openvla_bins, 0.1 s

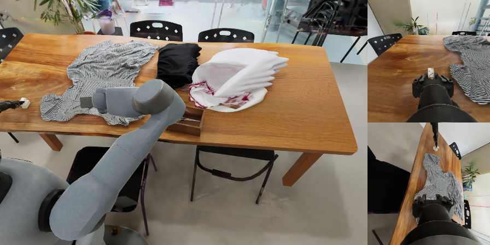R -413 -87 1157, -37 0 93, -9 -100 -3, 39. L -950 -121 1338, 6 -27 96, 100 5 -5, 25. Camera 1035, 0 -61 -80

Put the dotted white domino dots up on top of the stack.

128 128 128 128 128 128 96 128 129 130 128 128 128 32
